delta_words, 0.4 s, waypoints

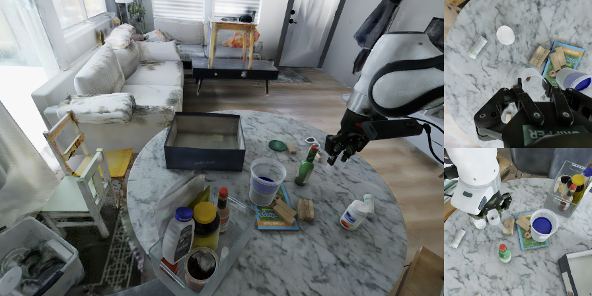R 381 397 489, 1 100 -1, -97 1 -26, 45. Camera 607, 5 61 79, 100 -8 0

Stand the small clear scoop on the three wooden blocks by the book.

R left 45 down 108 near 36 tipaway 1 close 40
